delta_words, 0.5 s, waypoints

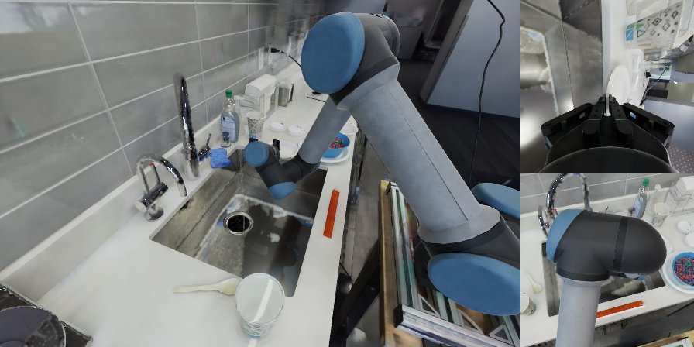R 92 517 804, 31 53 79, 20 -85 49, 6. Camera 698, 3 60 80, 100 -4 0

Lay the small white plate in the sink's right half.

R left 10 up 10 near 22 tipaway 0 close 6
